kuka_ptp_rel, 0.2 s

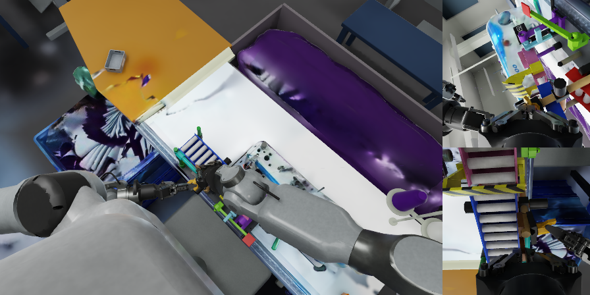R joints 31 75 -90 114 -89 27 -14, 262 203 189, 0 59 -81, -100 -2 -1, 8. L joints 120 -53 -25 -107 101 14 -46, 217 175 164, 82 -57 -4, 23 40 -89, 0. Camera 137 -34 1086, 24 25 -94, 73 -69 0

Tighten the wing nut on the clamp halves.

R: PTP_REL {A1 0.01, A2 -0.15, A3 -0.02, A4 0.00, A5 -0.22, A6 -0.20, A7 0.35}
R: GRIP(0.0)
L: PTP_REL {A1 0.52, A2 0.23, A3 -0.34, A4 -0.17, A5 -0.15, A6 -0.10, A7 -0.04}
